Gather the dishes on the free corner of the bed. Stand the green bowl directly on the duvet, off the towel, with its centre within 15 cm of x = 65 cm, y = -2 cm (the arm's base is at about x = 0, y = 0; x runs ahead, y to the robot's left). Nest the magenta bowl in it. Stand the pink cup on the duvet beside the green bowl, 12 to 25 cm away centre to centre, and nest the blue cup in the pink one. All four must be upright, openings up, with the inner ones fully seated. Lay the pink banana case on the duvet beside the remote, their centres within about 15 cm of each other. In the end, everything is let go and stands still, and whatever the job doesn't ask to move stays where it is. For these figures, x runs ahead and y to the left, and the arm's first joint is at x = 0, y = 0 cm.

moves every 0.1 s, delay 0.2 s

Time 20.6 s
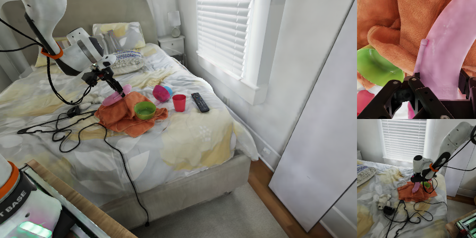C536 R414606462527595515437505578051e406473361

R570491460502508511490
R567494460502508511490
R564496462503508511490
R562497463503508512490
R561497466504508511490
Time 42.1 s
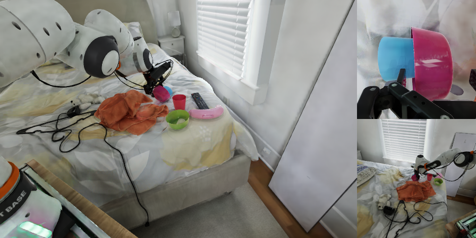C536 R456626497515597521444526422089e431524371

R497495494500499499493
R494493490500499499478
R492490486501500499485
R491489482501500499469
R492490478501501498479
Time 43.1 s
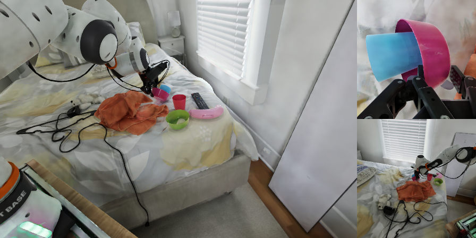C536 R450625492514597521444525421038e432515370

R501512487502501497490
R502509490502500497493
R502506493502500498500
R502503495502501498500
R502500497502501498500
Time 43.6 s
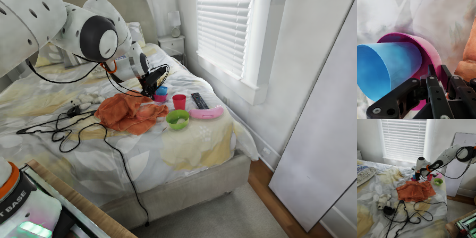C536 R449630488514597520444525421013e433514370

R503500497502501498500
R503500497502501498500
R503500497502501498500
R502500497
R502498497502500499489
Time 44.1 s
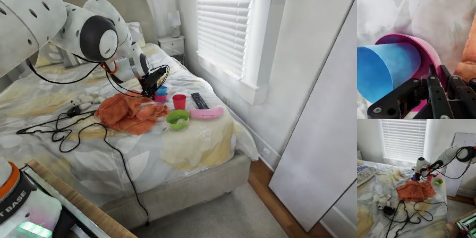C536 R449631488515597520444525421012e433514370

R501497497501500499489
R502496498501500499491
R501496499
R500496499
R499497500
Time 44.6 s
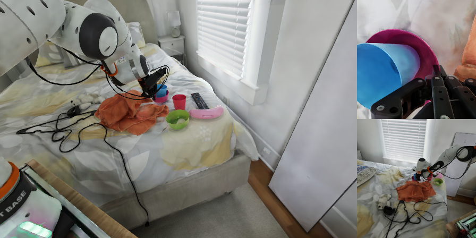C536 R450631487516596522444527422002e433513370

hold
hold
hold
hold
hold
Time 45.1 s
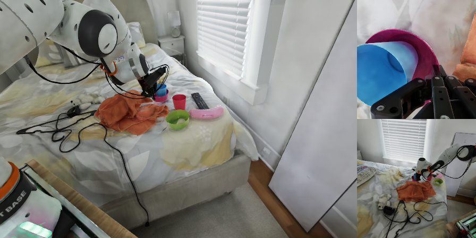C536 R449630487516596522444528422002e433511370

hold
R500498500500502500498
R500495499500503500498
R500487495500508500498
R500479490499512499498
R499468480499517498498
R497461471498520497498
R495458458498522496498
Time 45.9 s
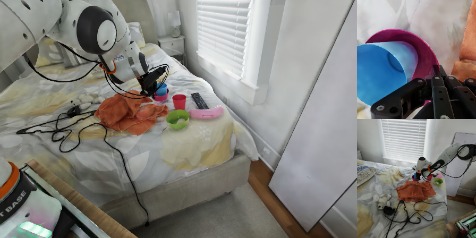C536 R450627487517596522437528427002e433508369

R494457447497522496498
R496463436497520496498
R498468428497518497498
R502477423498515497498
R503483421499512498498
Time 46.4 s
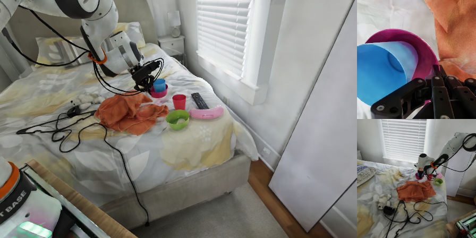C536 R448615474524596517421530446002e430489365

R507489421499509499498
R510492423499507499498
R517493430500505500498
R524494436501504500498
R533495445
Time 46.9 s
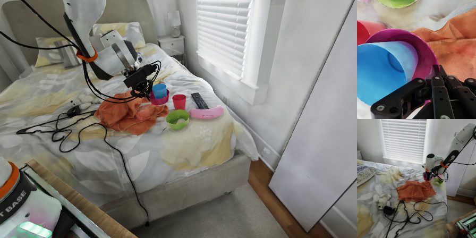C536 R452611448529595511415531457002e428472356

R540497452
R540500462
R538503470
R530505480
R524505487
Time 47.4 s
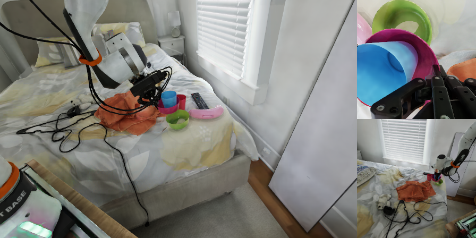C536 R466612428529595510413531461002e431465348

R516504494
R511503499500497500498
R507503502500497500498
R504502505500497500498
R503502506500497500498
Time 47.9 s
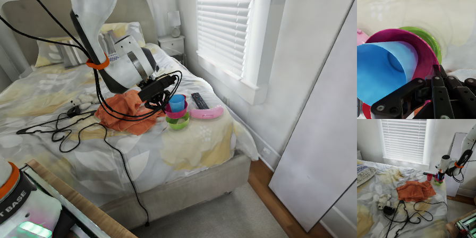C536 R474613421529595510413531462002e434465346

R503502506500497500498
R503502506500497500498
R503502506500497500498
R503502506
R503502506
R502502505
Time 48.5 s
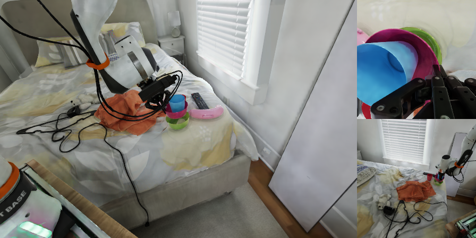C536 R474613421529595510413531461002e434465346

R501502505
R500502504
R500501502
hold
hold
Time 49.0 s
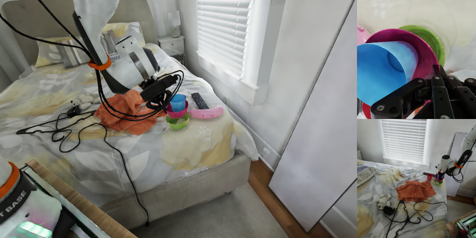C536 R475614422529595511414531460002e435466347

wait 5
R499503499
R499507498499500502498
R499514498
R499521497499500503498
R500525499
R501526501
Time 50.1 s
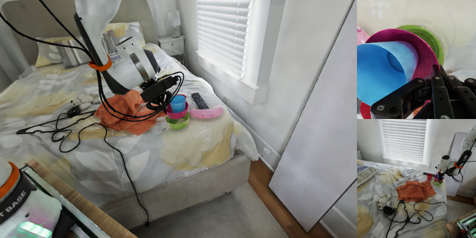C536 R475616422528596510413530460002e436467347

R502522502
R503517503
R503512503
R503507503
R503504502
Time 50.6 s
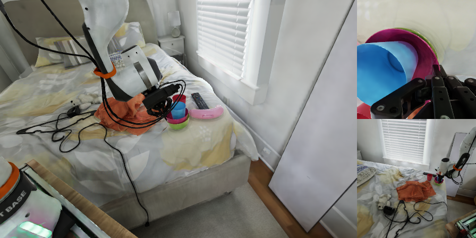C536 R474623421525596509412527460002e438472350

R503502502
R503502501
R502501501
R502502501
R502501501
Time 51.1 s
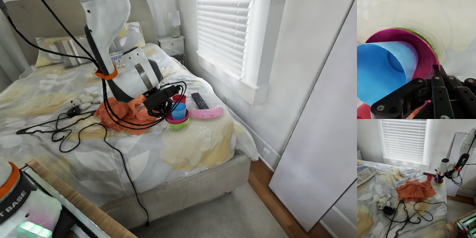C536 R474624421525596509412526460002e439473351

hold
hold
hold
hold
hold
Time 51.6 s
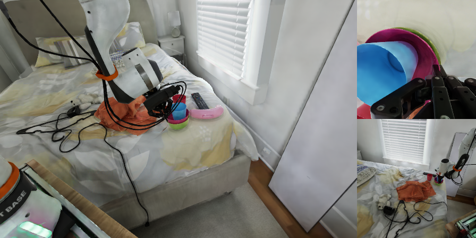C536 R475625422526596510413528460002e438473352

hold
R499500500499500501522
R499499500499500501522
R499500500499500501520
R499500499499500501511
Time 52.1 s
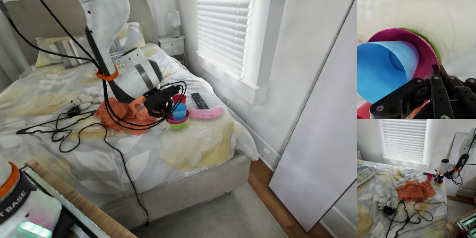C536 R475624422526596510413528460009e438473352

R497493497
R496486496
R495472494499499501500
R494459490498499501500
R501453485497495504510
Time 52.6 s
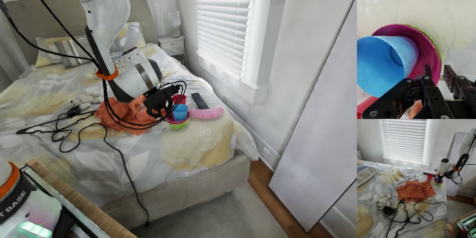C536 R474624423525596511413528460025e439472350

R508453480495492507510
R516465480495489509513
R520478482494488510505
R515499487495491508500
R508515494496493507500
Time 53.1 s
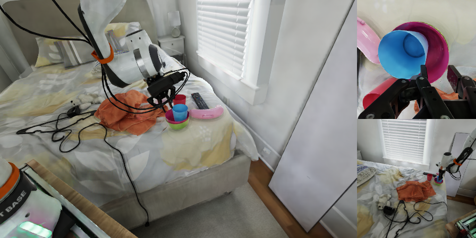C536 R478610423519598511415522453038e442466341

R501523500497496504500
R496526503498497503500
R496521504498499502500
R498515504
R499508503
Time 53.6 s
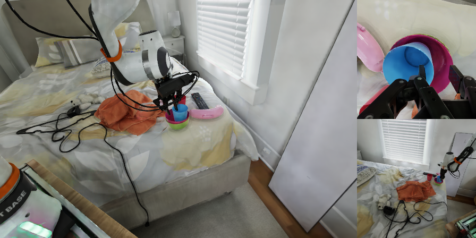C536 R482614420512599509417515447040e449468337

R500504502
R500502501
hold
R499501500499498500483
R499501500499498500483
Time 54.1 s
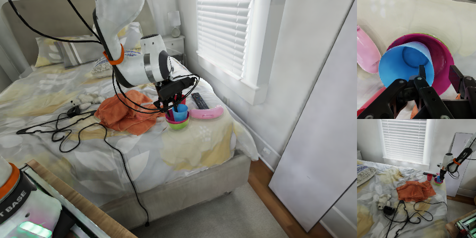C536 R482616421511599509416514447040e450470339

R499501500499499500464
R500500500499500500473
R500500499499500500481
R500500499499500500490
hold
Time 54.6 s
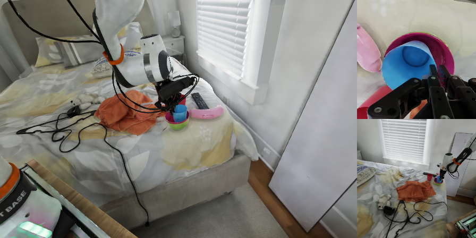C536 R482616421511599509417514446007e450470339

hold
hold
R500500498
R500500498
R500500498
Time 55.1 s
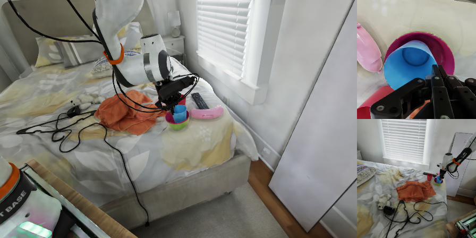C536 R482616422511599509417514446003e450470339

R500500498
R500500498
R499500498
R499500498
R499500498
R499493498
R499485498
R499469500
R499453503
R499441511
R499436516
R498446527
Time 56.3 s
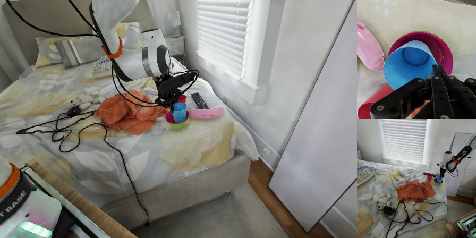C536 R482611422511599507417513446003e448468338

R499457538501499500498
R500474551
R502487562501500502498
R502497568
R503503572502500502498
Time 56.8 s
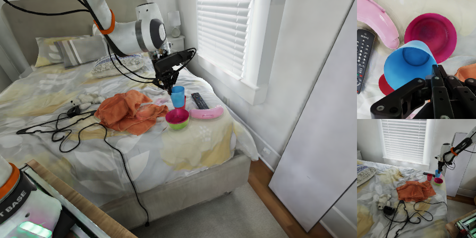C536 R481594432511599506417513446003e444463336

R505506564502500502498
R507507555
R508506541
R509504531
R509501522
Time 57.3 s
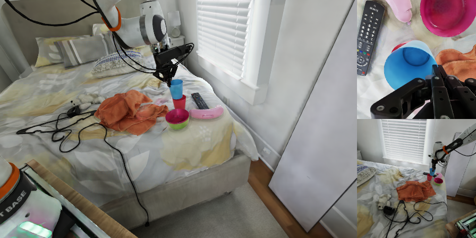C536 R480594451509599505417511445003e446473345

R509499516
R508497512
R507496511
R506496510
R505497508
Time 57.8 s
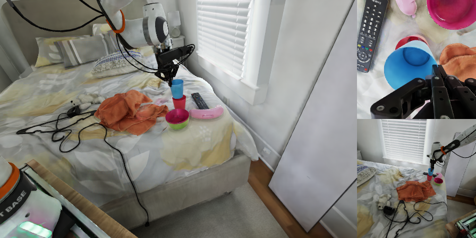C536 R481596455509599505417510445003e447477349

R503499505
R501500503
hold
hold
hold
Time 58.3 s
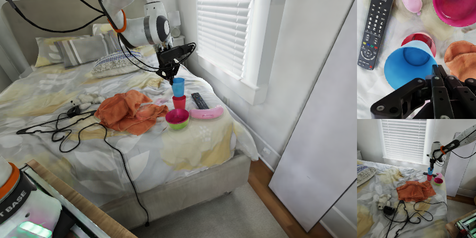C536 R482595457509599507417511446003e447478349

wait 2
R500504499
R500509498501500501498
R501520497
R501530497
R502538498
R503543500
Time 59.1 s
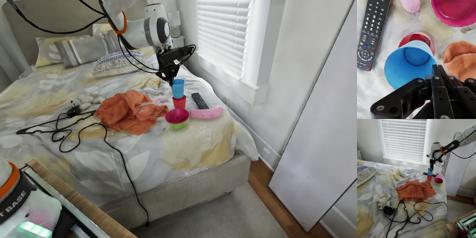C536 R481597457508599506417510446003e447480350

R504539501
R504534503
R504524504
R504517505
R504510505
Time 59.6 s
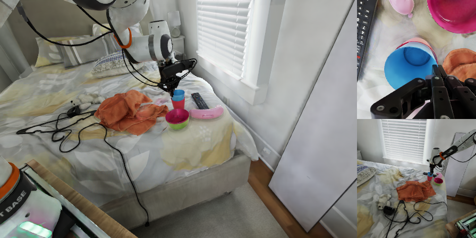C536 R481611455506600506417508445003e450486352

R505506505
R505503504
R505502504
R505501504
R504501503
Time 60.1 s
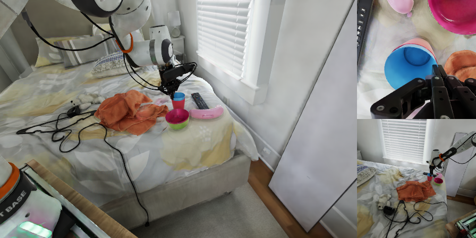C536 R481615455506600506417508445003e450489353

R504501503
R503501502
R501501501
hold
hold
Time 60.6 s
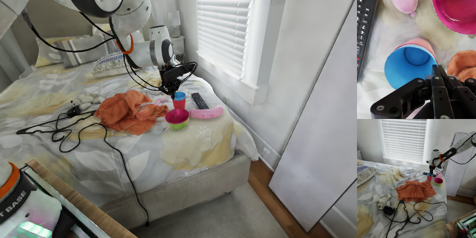C536 R482615456508599507417510445003e450489353

hold
hold
R500499499500500501522
R500499499500500501522
R500499499500500501520
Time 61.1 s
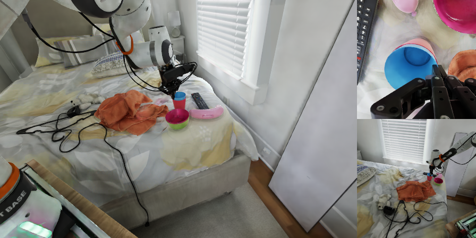C536 R482615457508599508417511446004e450489354

R500499499500500501511
R499492498
R499486497
R498471492499496502513
R497458487498493502513
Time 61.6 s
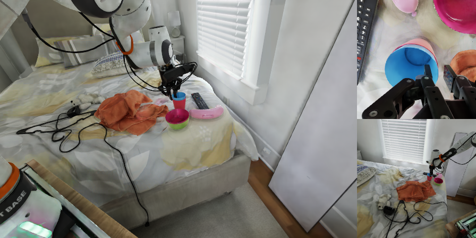C536 R482615457508599508417511446025e450489353

R496449477496486503536
R495446468493481504527
R494451464492479505540
R493459463493479505538
R491471468494483505536
